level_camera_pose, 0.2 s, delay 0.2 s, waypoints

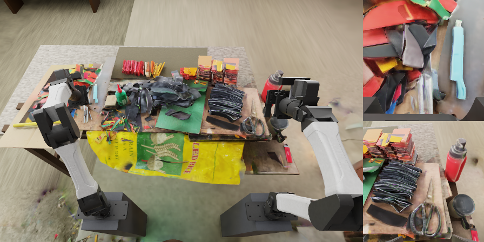R 374 660 453, 0 68 73, 100 1 -1, 74. L -506 859 615, -13 89 45, 97 1 26, 44. Camera 879, 1 85 53, 100 -1 0
R594665363500568573600501499074 L373715404487589545597501526044

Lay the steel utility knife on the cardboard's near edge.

L374719403488589544596500528044
